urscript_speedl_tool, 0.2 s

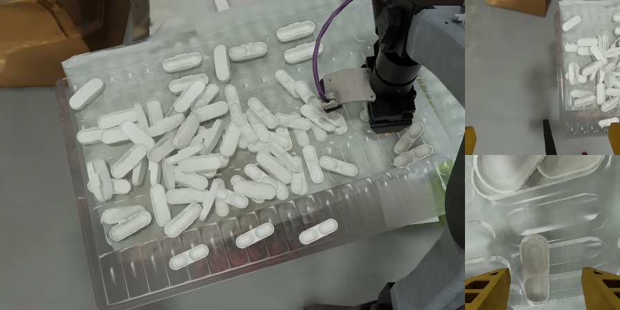R 239 676 292, 14 99 0, -6 1 100, 50. L -294 398 90, -10 89 45, 97 -1 24, 93. Camera 783, 0 96 30, 100 0 0

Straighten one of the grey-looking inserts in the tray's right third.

speedl(in_tool([-0.003, -0.001, 0.000, 0.00, 0.00, 0.00]), a=5) # right
rq_move(121) # right
speedl(in_tool([0.000, 0.000, 0.000, 0.00, 0.00, 0.00]), a=5) # left
rq_move(0) # left
